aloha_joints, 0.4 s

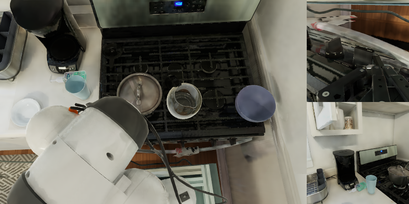R joints 21 13 30 -161 -48 136 94, 185 141 11, 9 -56 -83, -5 83 -56, 0. Camera 102 -12 971, 32 -1 -95, -3 -100 0
[0.366, 0.230, 0.522, -2.809, -0.840, 2.370, 1.639, 0.00]

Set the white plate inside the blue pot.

[0.520, 0.179, 0.698, -2.634, -0.695, 2.122, 1.385, 0.17]
